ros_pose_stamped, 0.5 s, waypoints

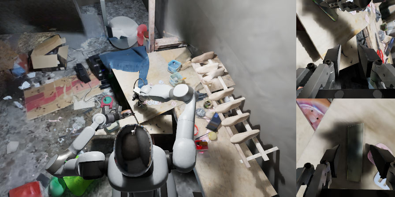R 553 3 41, 17 21 -96, 84 -54 3, 50. L 416 57 138, 36 -74 -57, -11 -64 76, 30. Camera -111 -47 1391, 47 -2 -88, -5 -100 -1
right_pose: {position: {x: 0.5527, y: 0.0035, z: 0.0405}, orientation: {x: -0.868, y: -0.478, z: -0.123, w: 0.050}}
right_gripper: {position: 0.0495}
left_pose: {position: {x: 0.4158, y: 0.0571, z: 0.1377}, orientation: {x: 0.886, y: 0.029, z: 0.190, w: 0.421}}
left_gripper: {position: 0.0303}

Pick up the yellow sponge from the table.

right_pose: {position: {x: 0.5583, y: 0.0068, z: 0.0386}, orientation: {x: -0.869, y: -0.477, z: -0.122, w: 0.050}}
right_gripper: {position: 0.0482}
left_gripper: {position: 0.0302}
